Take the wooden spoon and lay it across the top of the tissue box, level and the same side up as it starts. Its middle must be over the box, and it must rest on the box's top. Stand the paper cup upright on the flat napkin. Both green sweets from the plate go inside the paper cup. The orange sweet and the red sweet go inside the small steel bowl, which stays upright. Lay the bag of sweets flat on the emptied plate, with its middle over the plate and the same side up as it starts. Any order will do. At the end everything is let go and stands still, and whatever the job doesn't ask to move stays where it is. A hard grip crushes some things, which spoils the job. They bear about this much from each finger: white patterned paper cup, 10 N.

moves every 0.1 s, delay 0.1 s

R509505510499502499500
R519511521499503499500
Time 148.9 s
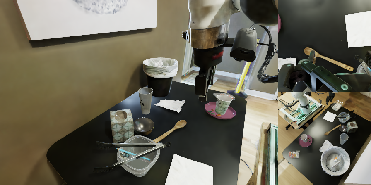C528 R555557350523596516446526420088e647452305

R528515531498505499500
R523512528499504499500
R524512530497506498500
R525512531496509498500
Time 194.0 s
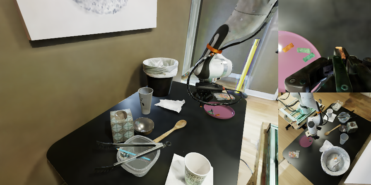C528 R594626435499600496407500536008e612470369

R459486472495508503500
R459486472495508503500
R458487472495508503500
R458487473495508504500
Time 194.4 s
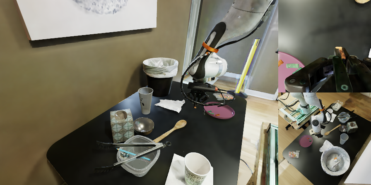C528 R582624429497600494409500542008e609469366

R458487474494508504500
R458487475494508504500
R458488476494508504500
R457488477495508504500
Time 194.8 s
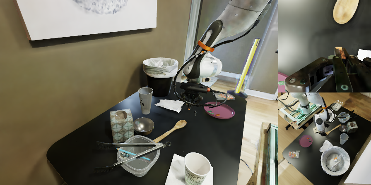C528 R570623423494599491412499548008e607468363

R457489476495508504500
R457489476494508503500
R457490476494508503500
R457490477494508503500
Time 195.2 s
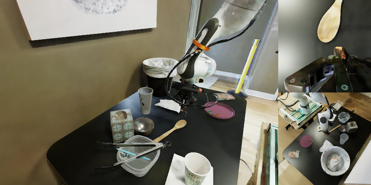C528 R558621418491599489415498553008e604468361

R456491478495508504500
R456492478495508504500
R457493478494508504500
R457494478494508503500
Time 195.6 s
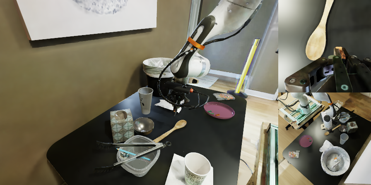C528 R546619413487598487419497559008e601469359

R456495479494508503500
R456496480494508503500
R455496480494508503500
R456496480494508503500
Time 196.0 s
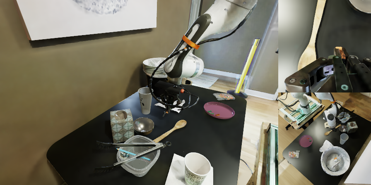C528 R534618408484598486423497564008e598470358

R458496481495507503500
R460496481495507503500
R463496483495506503500
R466496485495505503500
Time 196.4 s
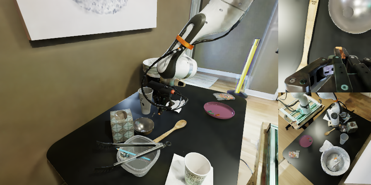C528 R522617403480597485427496569008e595471357

R470497487496504502500
R472497487496503502500
R480498489496503501500
R482498489496502501500
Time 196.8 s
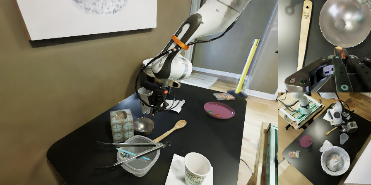C528 R515616401479596484429496570008e593472356

R484497490496502501500
R486497491496502501500
R487497491496502501500
R487497490497501501500
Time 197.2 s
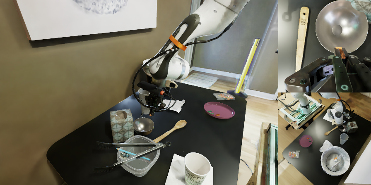C528 R512616400478596484430496571008e592473356

R487497490497501500500
R487497490497501500500
R487498490497501500500
R490498492497501500500
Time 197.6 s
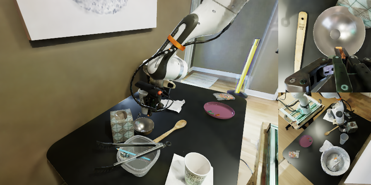C528 R508615398478596484430495571008e591474355

R493499493497501500500
R496499494497501500500
R497499495497501500500
R498498495497500500500
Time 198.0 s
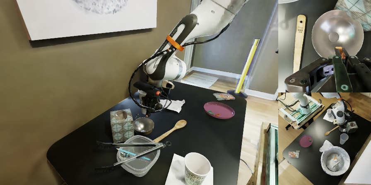C528 R507615398477596484430495572008e590474355

R498498495497500500500
R498498496
R498499497
R499499498
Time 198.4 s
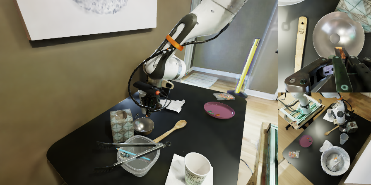C528 R507615397478596482430497572008e590474355

hold
hold
hold
hold
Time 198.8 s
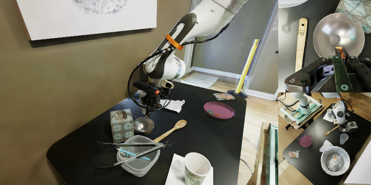C528 R507615397477596481431498572008e589475356

R496509499
R491517499
R488525498
R486530498
R486531499
R487530500
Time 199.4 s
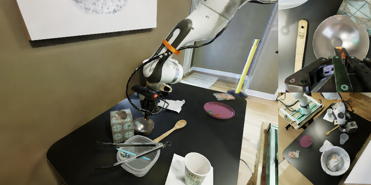C528 R505622395479596480430500572008e586479357

R488527501
R490524501
R492516502
R492514502
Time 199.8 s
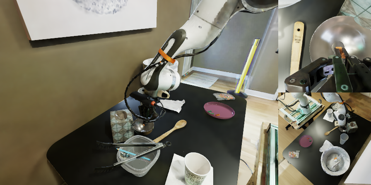C528 R503629394479596480431500572008e583483359

R493512502
R493510502502500502500
R494510502502500502500
R494510502503499502500
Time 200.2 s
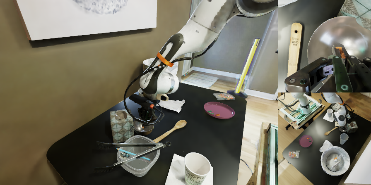C528 R502632393479596480431500573008e581486360

R495510503503499502500
R495510502503499502500
R495510502502499502500
R495508502502499502500
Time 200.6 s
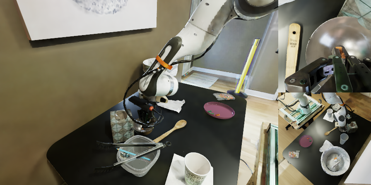C528 R501635393479596480431500573008e580488360

R495505503502499502500
R496503504503499502500
R497501504503499502500
R497501503503499502500
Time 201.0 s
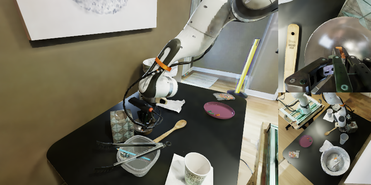C528 R501636393479596480431500573008e580489360

R497501503502499502508
R498501502502499501508
R500501501501499501506
hold
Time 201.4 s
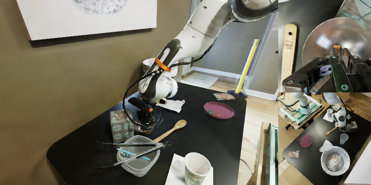C528 R500636393477596481431498572017e580489360

hold
hold
hold
hold
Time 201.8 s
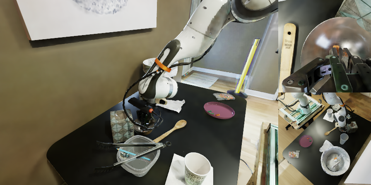C528 R500636394477596482431497572017e579489361

hold
hold
hold
hold
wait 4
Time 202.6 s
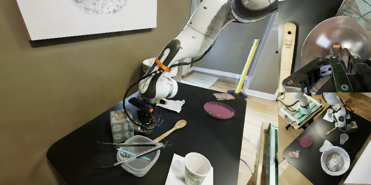C528 R500636394477596481431497572017e580488361

hold
R503487502
R506475504
R511457508
R518441510
R527442510500500498519
R535448509500501497519
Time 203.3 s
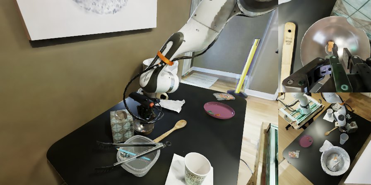C528 R501625397475595483432495573020e584483359

R545463507500502495516
R552475506500503495506
R557483507501504494500
R547488505501503495500
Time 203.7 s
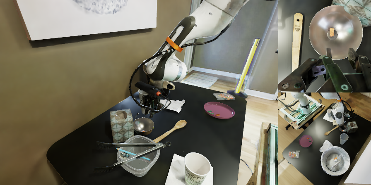C528 R512616401476596484434496575036e591474356

R547489506501503495500
R547489508502504495500
R550490510502505495500
R542490509503504496500
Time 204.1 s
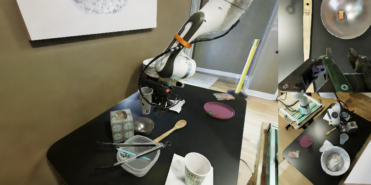C528 R525615403479597486438498578036e596470355

R541491509503504497500
R539493508503504497500
R541495509503504496500
R543497510502504496500
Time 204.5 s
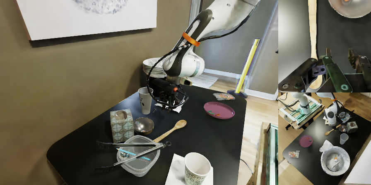C528 R536615406481597488442498581036e600467354

R544498511502504496500
R544499511503504496500
R543500511503504496500
R543501510503504497500
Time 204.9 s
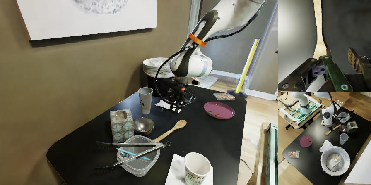C528 R548616409483598491446499584036e603465354

R542501510502504497500
R542501511502505497500
R541501511502505497500
R540501511502505497500
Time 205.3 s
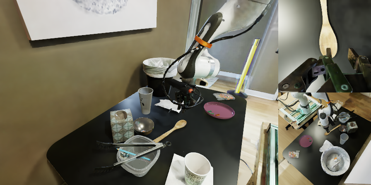C528 R560619412486599493451499587036e606464355

R540501511502504497500
R540500511502504497500
R540500511502504497500
R540500512502505497500
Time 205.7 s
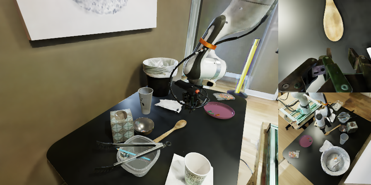C528 R571621415489599495455500589036e608464357

R540500512502505497500
R540501512502505497500
R540501512502504497500
R540501512502504497500
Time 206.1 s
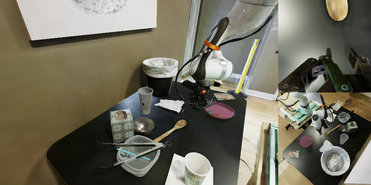C528 R583623418491600496461500592036e610464358

R540502512502504497500
R540503512502504497500
R540504513501504496500
R541504513501505496500
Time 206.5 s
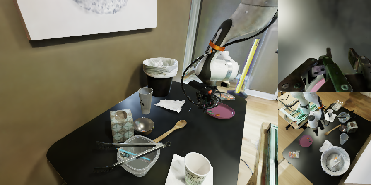C528 R595624420493600498465500594036e612464360

R541505514501504496500
R541507514501504496500
R541507514501504496500
R540508514501504496500
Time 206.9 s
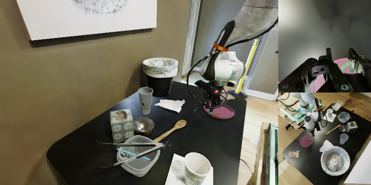C528 R606625423496600499471500596036e614465362

R537507514501503496500
R534507513501502496500
R530506513501501497500
R527505513
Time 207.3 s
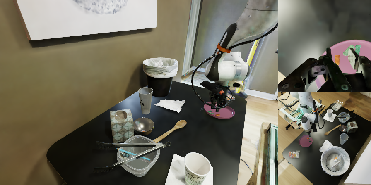C528 R616627425498600499475500597036e616466365

R520504512
R518503512
R515503513
R512503512
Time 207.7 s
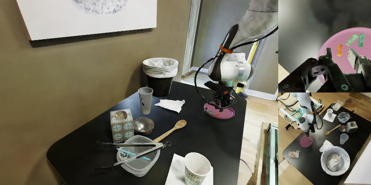C528 R622627425499600499475500597036e618466366

R511503512
R511503512
R511504512
R511504512
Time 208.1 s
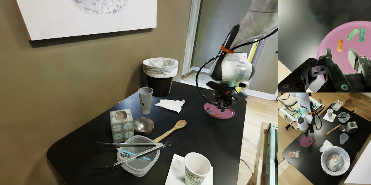C528 R624628426499600499475500597036e619467367

R511504512
R508503512
R505503511
R502503510
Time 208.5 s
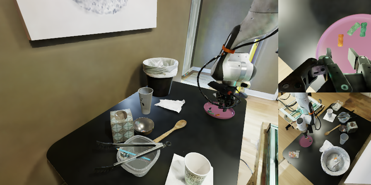C528 R627628427499600499475500597036e620467368

R501502509
R501502509
R501502509
R501502508
R501502506
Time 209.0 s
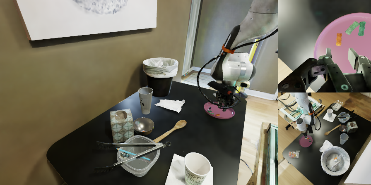C528 R627628428499600500474500597036e620467369

R501502503
hold
hold
hold
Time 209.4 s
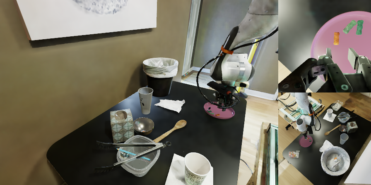C528 R627629429500600500474500597036e619468370

hold
hold
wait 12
R499505499
R499512499
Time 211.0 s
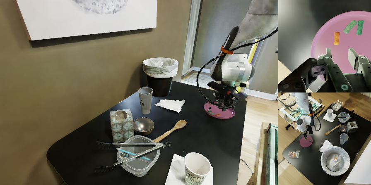C528 R627629429500600500474500596036e620469370

R499518499
R501523500
R502525500
R502525501
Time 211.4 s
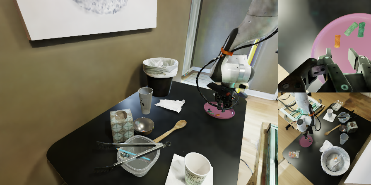C528 R627632428499600500474500597036e620470372

R501523503
R501522505
R498519505
R494516504
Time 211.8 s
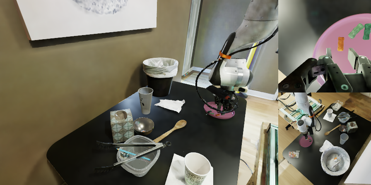C528 R627636428500600500475500597036e620472375

R492514503
R491512502
R494511502
R497510502
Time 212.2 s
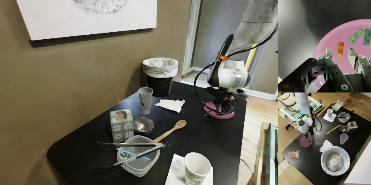C528 R624638428499600500474500597036e620474376

R499509503
R500509503
R500508503
R500508503
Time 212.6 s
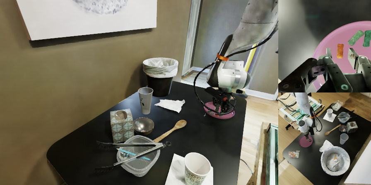C528 R624638428499600500475500597036e619474377

R499506502
R499504501
R500501500500500499472
R501499500500500499472
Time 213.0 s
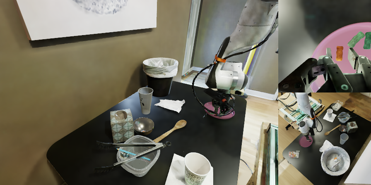C528 R624640429500600500474500597032e618476378

R502499499500500499476
R502499498499501500486
R502499498
R501499498
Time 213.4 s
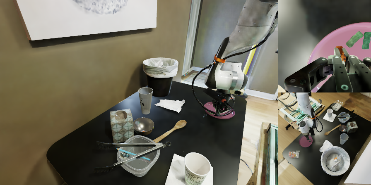C528 R624640429500600500474500597008e617476378

R500499498
R499499498
R499499498
R498499498
R498499498
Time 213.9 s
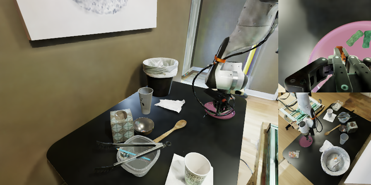C528 R624640429500600500474500597008e617476378

R498499498
R498492498
R498485498
R499470499
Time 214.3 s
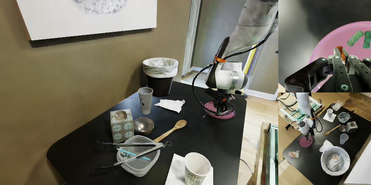C528 R624640428500600499475501597008e617475377

R499456500
R498460500
R497470497
R498482496
